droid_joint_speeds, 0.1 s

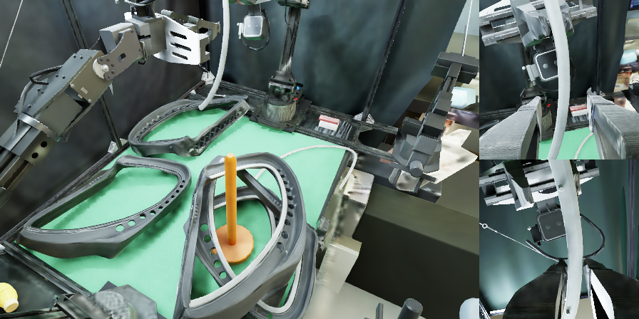R joints 4 -15 -9 -2 22 -170, -40 9 585, -7 100 1, -99 -7 14, 11. L joints -2 -30 7 -12 24 12, -34 71 540, -13 -99 -2, -99 13 -2, 33. Camera -335 523 723, 34 -65 -68, -89 -47 1

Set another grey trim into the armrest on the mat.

[-0.01, 0.00, -0.02, 0.03, 0.02, -0.04, 1.00, 0.00, 0.00, 0.00, 0.00, 0.00, 0.00, 0.58]
